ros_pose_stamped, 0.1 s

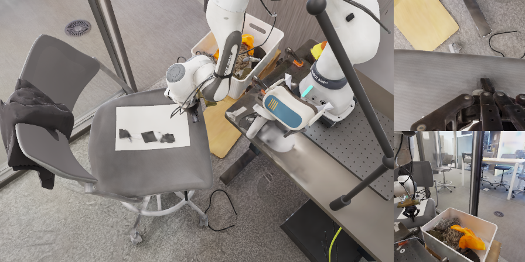R 407 -278 113, -20 8 -98, 44 90 -2, 0. Camera 817 200 1218, -30 -34 -89, -76 65 0
pose: {position: {x: 0.4073, y: -0.2783, z: 0.1128}, orientation: {x: -0.227, y: -0.968, z: -0.016, w: 0.108}}
gripper: {position: 0.0001}

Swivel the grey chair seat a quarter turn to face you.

pose: {position: {x: 0.4098, y: -0.2960, z: 0.1048}, orientation: {x: -0.177, y: -0.979, z: -0.018, w: 0.104}}
gripper: {position: 0.0000}
